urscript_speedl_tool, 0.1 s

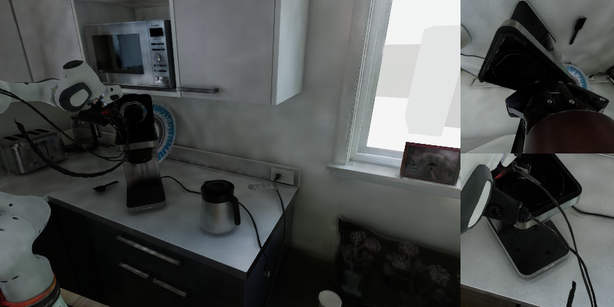R -473 341 1153, 21 85 49, -88 -6 47, 26. Camera 696, -1 37 93, 100 2 0

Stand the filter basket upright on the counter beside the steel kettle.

speedl(in_tool([0.020, -0.010, 0.035, 0.05, 0.01, -0.02]), a=5)
rq_move(182)
